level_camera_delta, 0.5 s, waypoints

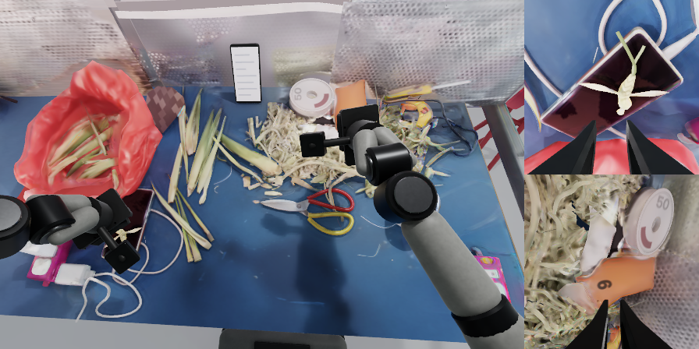R 144 502 352, -6 74 67, -13 -67 73, 9. L -339 564 178, -14 98 16, -77 -1 -64, 24. Camera 638, -6 89 45, 100 6 0

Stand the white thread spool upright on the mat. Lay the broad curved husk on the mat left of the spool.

R594487412452435469580 L598507539482490483501
